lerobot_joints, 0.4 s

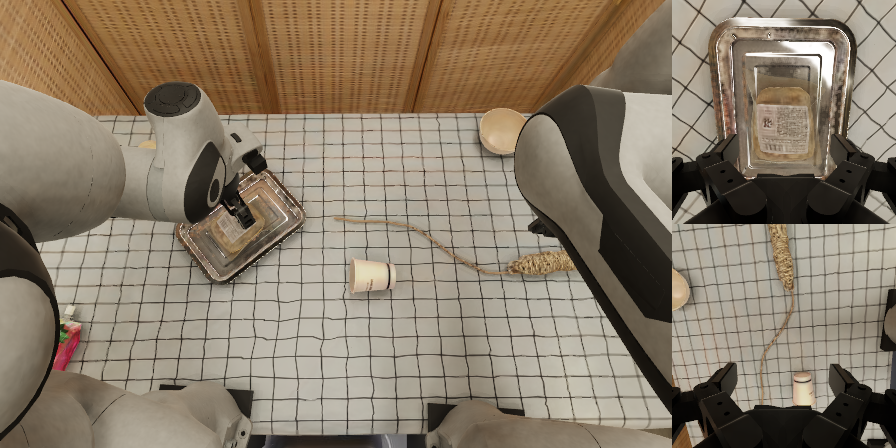R joints -1 -41 1 -153 1 113 46, 337 -248 331, 3 0 -100, -100 2 -3, 85. L joints -15 -1 13 -157 0 155 -2, 392 236 98, -1 0 -100, -72 -70 1, 85. Camera 71 10 846, 37 2 -93, 7 -100 0
{"right_j1.pos": -1.1, "right_j2.pos": -41.4, "right_j3.pos": 1.0, "right_j4.pos": -152.7, "right_j5.pos": 0.7, "right_j6.pos": 113.2, "right_j7.pos": 45.9, "right_grip.pos": 100, "left_j1.pos": -14.7, "left_j2.pos": -1.2, "left_j3.pos": 12.7, "left_j4.pos": -156.9, "left_j5.pos": 0.4, "left_j6.pos": 155.0, "left_j7.pos": -1.6, "left_grip.pos": 100}

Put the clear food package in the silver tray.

{"right_j1.pos": -1.1, "right_j2.pos": -41.4, "right_j3.pos": 1.0, "right_j4.pos": -152.7, "right_j5.pos": 0.7, "right_j6.pos": 113.2, "right_j7.pos": 45.9, "right_grip.pos": 100, "left_j1.pos": -16.2, "left_j2.pos": -3.8, "left_j3.pos": 14.3, "left_j4.pos": -159.2, "left_j5.pos": 2.6, "left_j6.pos": 155.2, "left_j7.pos": -3.6, "left_grip.pos": 100}
